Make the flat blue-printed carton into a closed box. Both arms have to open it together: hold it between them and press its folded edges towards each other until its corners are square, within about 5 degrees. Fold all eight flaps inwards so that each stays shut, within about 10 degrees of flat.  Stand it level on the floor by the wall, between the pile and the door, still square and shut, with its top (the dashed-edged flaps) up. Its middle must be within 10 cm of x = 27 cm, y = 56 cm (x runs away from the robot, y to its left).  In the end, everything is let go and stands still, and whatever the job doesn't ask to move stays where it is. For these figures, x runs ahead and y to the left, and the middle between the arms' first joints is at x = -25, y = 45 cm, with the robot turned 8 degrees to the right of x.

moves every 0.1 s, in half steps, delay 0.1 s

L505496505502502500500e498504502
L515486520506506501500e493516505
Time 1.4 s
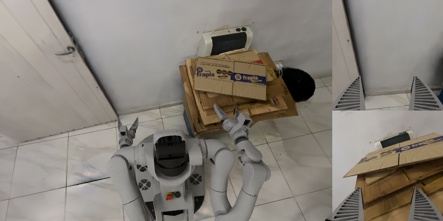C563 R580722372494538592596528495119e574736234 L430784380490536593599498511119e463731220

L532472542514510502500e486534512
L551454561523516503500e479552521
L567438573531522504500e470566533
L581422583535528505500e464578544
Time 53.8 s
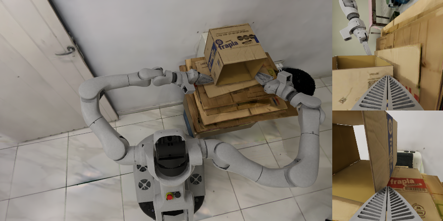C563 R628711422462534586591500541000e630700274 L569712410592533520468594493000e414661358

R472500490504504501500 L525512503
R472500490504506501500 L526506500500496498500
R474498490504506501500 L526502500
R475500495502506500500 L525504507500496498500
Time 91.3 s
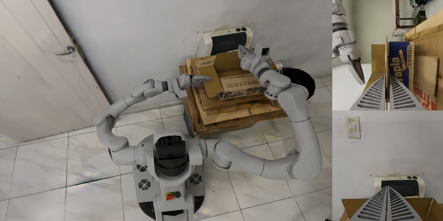C563 R593668431487530595599499514000e632684289 L562697401598500519499600501007e402727353

R493502509 L499502496
R497500508 L499502496501502496500
R499502506
R497504507 L500504498500500498495
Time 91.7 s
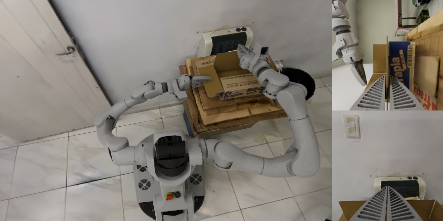C563 R592669433487530595599499514000e632686292 L562697400598497519503600502007e402729353

R497504507 L500502498500500500495
R497504508
R497502508e500506516
R497504508e500508516
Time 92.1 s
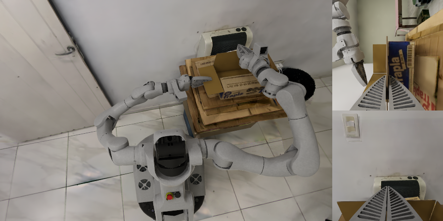C563 R592670435487530595599499514000e633687293 L562698400598497519503600502004e402729352

R495500507 L500500500500500500504
R497500507
R497502508
R497504508
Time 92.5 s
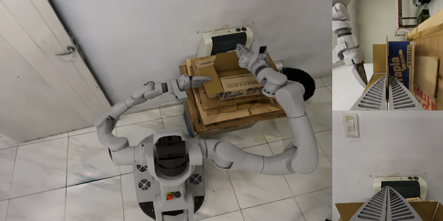C563 R592670436487530595599499514000e633688295 L562698400598497519503600502004e402729352

R499502504
hold
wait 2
R500512500496500501500
R502524498492500501500
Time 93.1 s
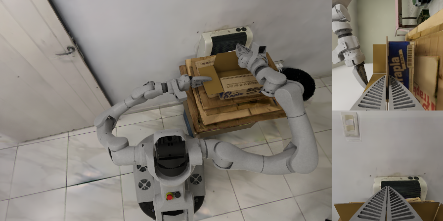C563 R592671436487530594599499514000e633688296 L562698400598497519503600502004e402729352

R499520496494498501500
R498512486496498501500
R498510474
R499512468496500499500
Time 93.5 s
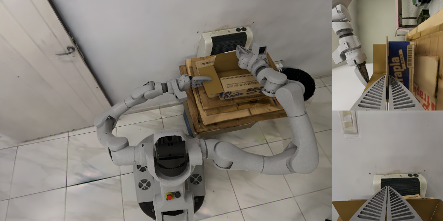C563 R593673435487533594599500514000e633687294 L562698400598497519503600502004e402729352

R499514466
R500514470
R500516472496498501500
R498520472
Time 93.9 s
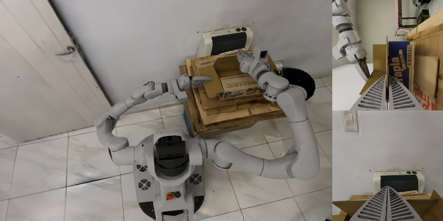C563 R594675430488534593599499513000e632688289 L562698400598497519503600502004e402729352

R498520472496498501500
R498516470
R498516470
R497510476498498500500
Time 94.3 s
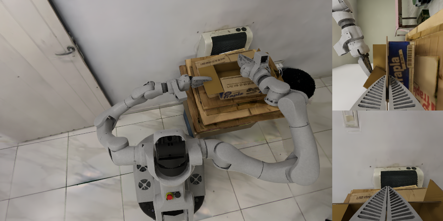C563 R595679425488536593599499514000e632689285 L562698400598497519503600502004e402729352

R495512482
R496522484
R496526484
R500518486
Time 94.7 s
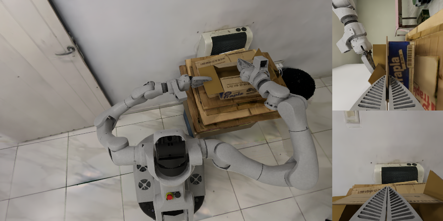C563 R595684422487537592599500514000e632691281 L562698400598497519503600502004e402729352

R500518486
R500516488
R500518488
R500520488
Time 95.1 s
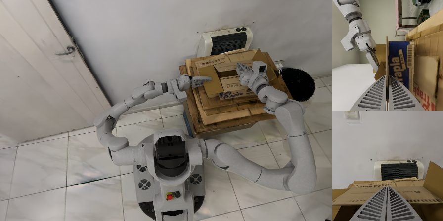C563 R595689419487537592599500514000e631695276 L562698400598497519503600502004e402729352

R500520486
R500520488
R499510492
R503490490
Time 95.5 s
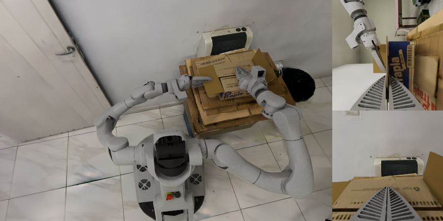C563 R596694417487537592599499514000e630699273 L562698400598497519503600502004e402729352

R508482485
R513480480502500500500
R513480480
R512482484502500502500
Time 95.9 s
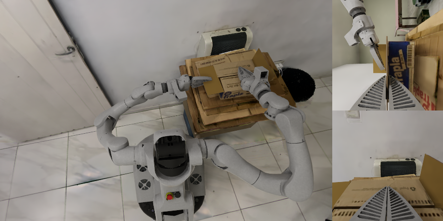C563 R598691414487536592599499514000e629699271 L562698400598497519503600502004e402729352

R512484484
R514482482504500499500
R516480482
R513480480
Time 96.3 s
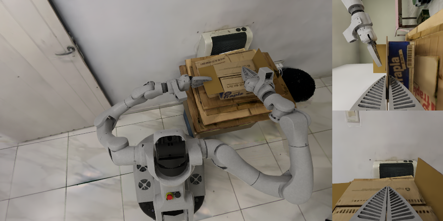C563 R601687411487535593599499514000e628700269 L562698400598497519503600502004e402729352

R510484484
R512484488
R513478490
R515476492
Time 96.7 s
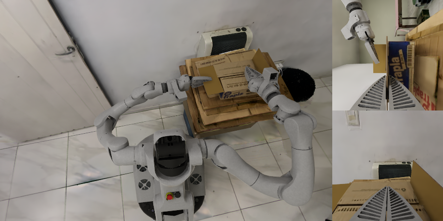C563 R604683409487534593599499514000e628700268 L562698400598497519503600502004e402729352

R513480492
R513480492
R513480492
R513480492
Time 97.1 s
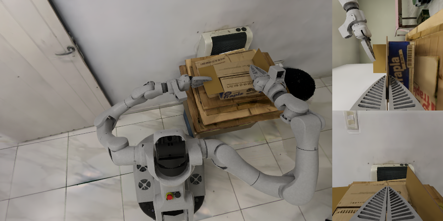C563 R608678407487534593599499514000e628697269 L562698400598497519503600502004e402729352

R511480492
R514482496e494482489
R518484497e494480487
R522484499
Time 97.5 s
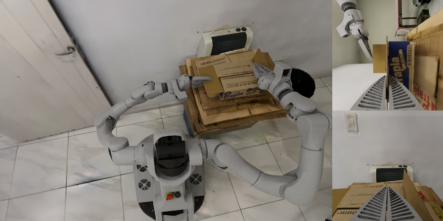C563 R610674406487534593599499514000e628694269 L562698400598497519503600502004e402729352

R520482499
R518482499
R518482499e495480491
R516484500e492476487
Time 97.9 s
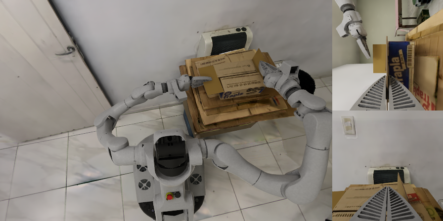C563 R615670406487534593599499514000e628691269 L562698400598497519503600502004e402729352

R518484499
R520490501
R525496503
R525500505e497492494
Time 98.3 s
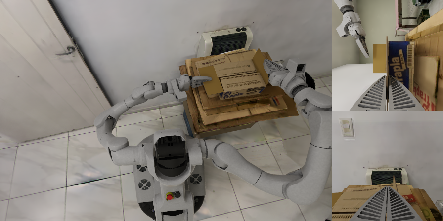C563 R620667406488534593599499514000e627687269 L562698400598497519503600502004e402729352

R525502505e495490493
R527498504
R527498504
R525498505
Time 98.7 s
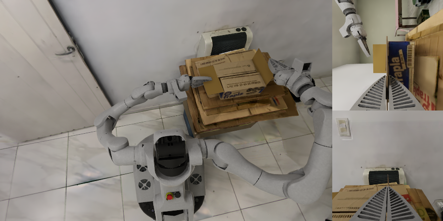C563 R626667407488534593599499514000e627686269 L562698400598497519503600502004e402729352

R519498505
R515506506
R517514506
R517514504
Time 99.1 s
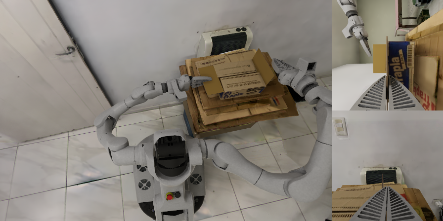C563 R631668408488535593599499513000e628686270 L562698400598497519503600502004e402729352

R517512504
R519512503
R519512503
R512508502
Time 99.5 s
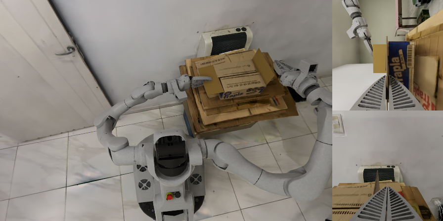C563 R635672409488535593599499513000e628688270 L562698400598497519503600502004e402729352

R508510503
R508518503
R507520503
R507518503
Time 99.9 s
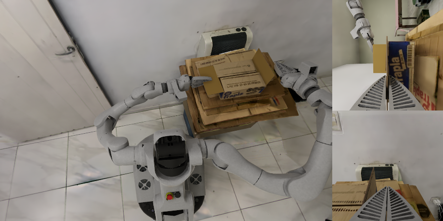C563 R638676409488535593599499513000e628690269 L562698400598497519503600502004e402729352

R504512501
R504514501
R507518503
R507520503
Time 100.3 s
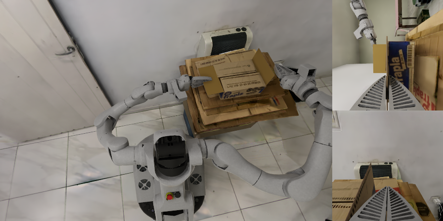C563 R640681410488535593599499513000e628693269 L562698400598497519503600502004e402729352

R507520503
R504512501
R490498497
R475490493
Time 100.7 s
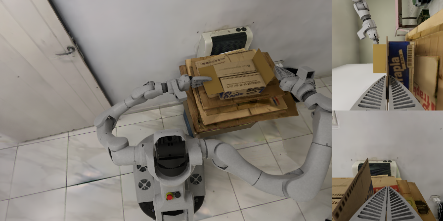C563 R642685411488535593599499514000e628695268 L562698400598497519503600502004e402729352

R467488493
R467490493
R469488492
R469488492
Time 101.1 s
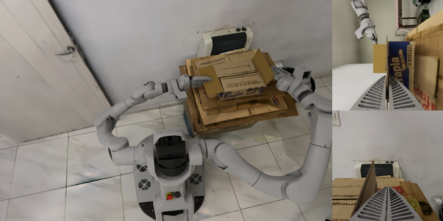C563 R636683410488534593599499514000e627695267 L562698400598497519503600502004e402729352

R467490493
R466490491
R468490490
R469490492
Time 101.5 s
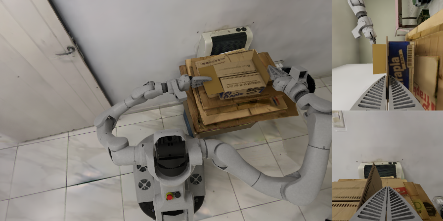C563 R630681408488534593599499514000e627695266 L562698400598497519503600502004e402729352

R479494495
R479502495
R473508494
R467510493
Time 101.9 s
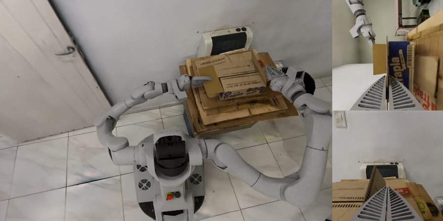C563 R627681408488534593599499514000e627695265 L562698400598497519503600502004e402729352

R469510492
R469512492
R469512492
R477508493
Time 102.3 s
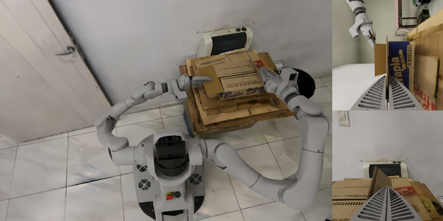C563 R621683407488534593599499514000e626697263 L562698400598497519503600502004e402729352

R479510495
R477516495
R473518494
R473516494
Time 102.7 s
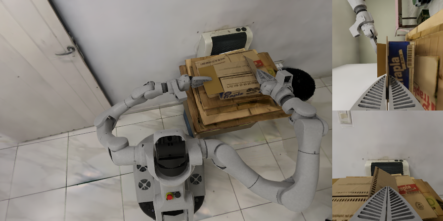C563 R618687406488535593599499514000e625699262 L562698400598497519503600502004e402729352

R479510497
R486512498
R485520496
R483522496
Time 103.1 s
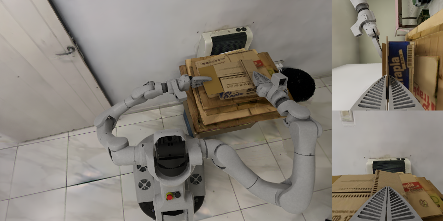C563 R614690405487535593599499514000e624702260 L562698400598497519503600502004e402729352

R488514498
R500492498
R509478495
R509474495
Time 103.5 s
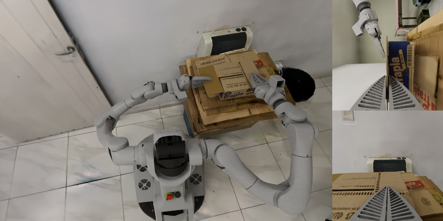C563 R614691405487534593599499514000e623704259 L562698400598497519503600502004e402729352

R509478495
R507478495
R509478495
R509478495
